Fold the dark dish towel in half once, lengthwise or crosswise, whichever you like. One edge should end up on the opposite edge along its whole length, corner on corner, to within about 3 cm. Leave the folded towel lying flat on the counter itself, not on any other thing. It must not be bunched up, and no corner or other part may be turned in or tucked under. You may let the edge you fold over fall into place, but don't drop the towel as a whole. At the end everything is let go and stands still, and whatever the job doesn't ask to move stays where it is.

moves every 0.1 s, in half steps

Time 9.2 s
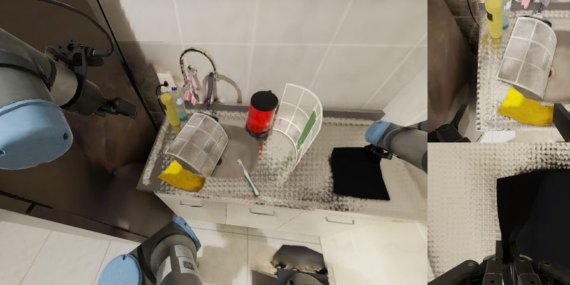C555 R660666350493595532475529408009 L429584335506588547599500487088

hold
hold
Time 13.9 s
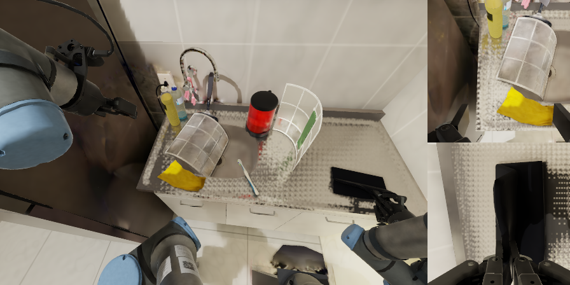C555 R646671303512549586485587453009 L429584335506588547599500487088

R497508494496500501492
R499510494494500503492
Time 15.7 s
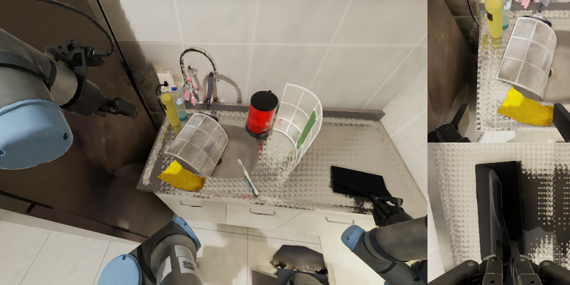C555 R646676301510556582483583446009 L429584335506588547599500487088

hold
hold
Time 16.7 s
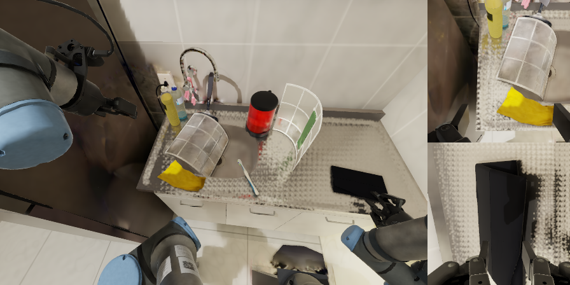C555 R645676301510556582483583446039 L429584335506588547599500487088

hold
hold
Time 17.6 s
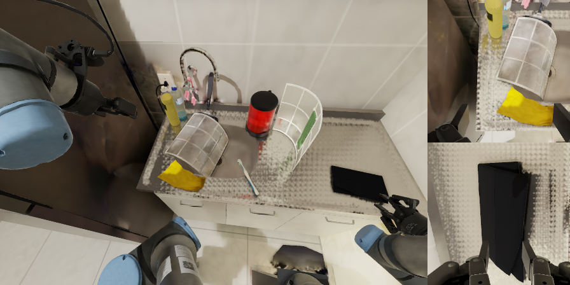C555 R644666295507565576480575437039 L429584335506588547599500487088

R499432482483498507500
R500430490483498507500
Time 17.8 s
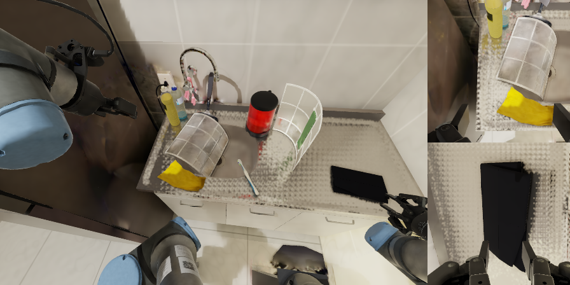C555 R644660293505569572479571433039 L429584335506588547599500487088

R499428492483498507500
R499428496481498505500
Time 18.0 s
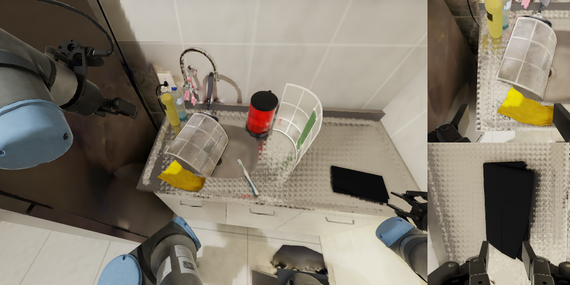C555 R644653292503573568478567429039 L429584335506588547599500487088

R499428496482498505500
R500454498488498504500
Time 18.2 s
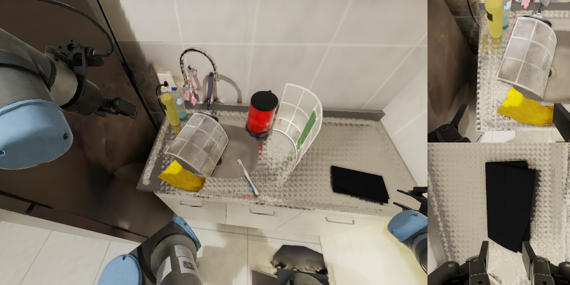C555 R644647292501577564477562425039 L429584335506588547599500487088

R500480500
hold
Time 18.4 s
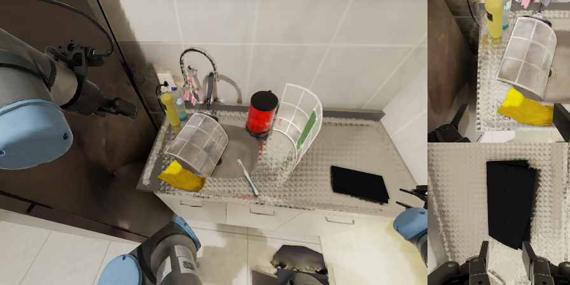C555 R644646292501578563477561425039 L429584335506588547599500487088

hold
hold
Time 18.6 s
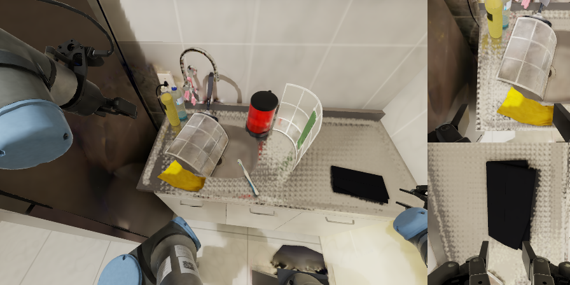C555 R644646292501578563477561425039 L429584335506588547599500487088

hold
hold
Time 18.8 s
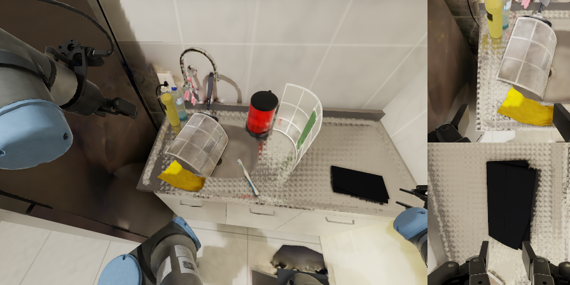C555 R644646292501578563477561425039 L429584335506588547599500487088

hold
hold
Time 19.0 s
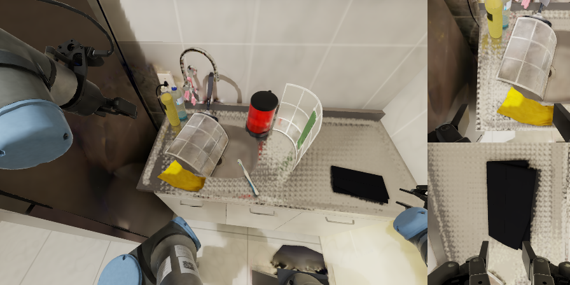C555 R644646292501578563477561425039 L429584335506588547599500487088

hold
hold
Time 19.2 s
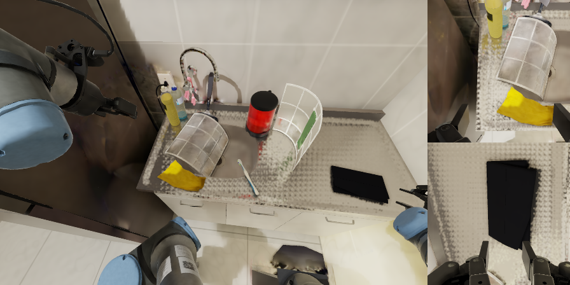C555 R644646292501578563477561425039 L429584335506588547599500487088

hold
hold
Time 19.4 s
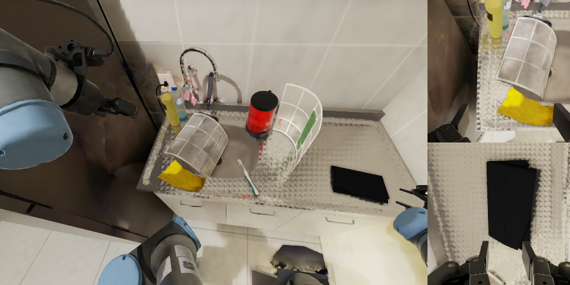C555 R644646292501578563477561425039 L429584335506588547599500487088

hold
hold
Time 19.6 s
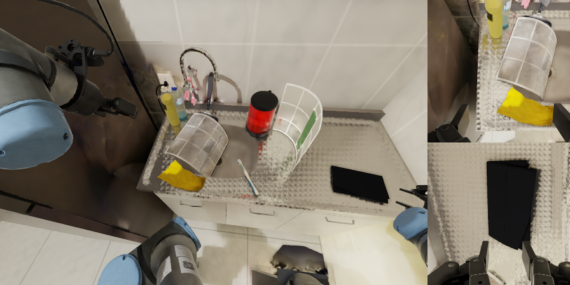C555 R644646292501578563477561425039 L429584335506588547599500487088

done
